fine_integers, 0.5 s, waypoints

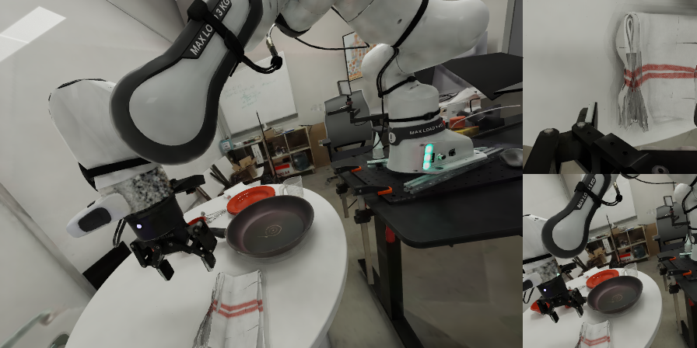R 622 354 145, 1 -1 -100, -100 -7 -1, 88. Camera 376 574 380, 20 -93 -30, -95 -11 -30
62167,35371,14494,22920,-21400,241,8837

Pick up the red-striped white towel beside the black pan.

62072,35447,15165,23031,-21374,1,8840
